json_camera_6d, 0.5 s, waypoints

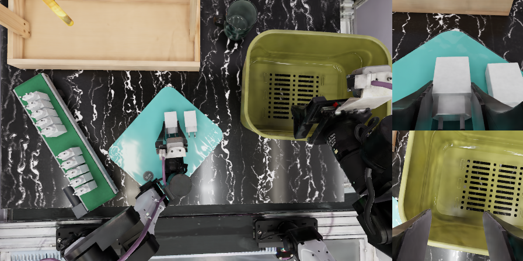R 236 -48 469, -10 -77 63, 99 -10 4, 57. L -76 -18 705, -9 -99 12, 99 -9 6, 36. Camera 741, 4 -1 -100
{"right": {"position": [0.236, -0.048, 0.469], "rotation": [-0.031, -0.632, -0.774, 0.994, -0.101, 0.042], "gripper": 0.057}, "left": {"position": [-0.076, -0.018, 0.705], "rotation": [0.044, -0.123, -0.991, 0.995, -0.087, 0.055], "gripper": 0.036}}

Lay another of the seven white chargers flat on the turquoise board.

{"right": {"position": [0.236, -0.048, 0.469], "rotation": [-0.031, -0.632, -0.775, 0.994, -0.101, 0.042], "gripper": 0.056}, "left": {"position": [-0.079, -0.017, 0.710], "rotation": [0.041, -0.112, -0.993, 0.993, -0.101, 0.052], "gripper": 0.025}}
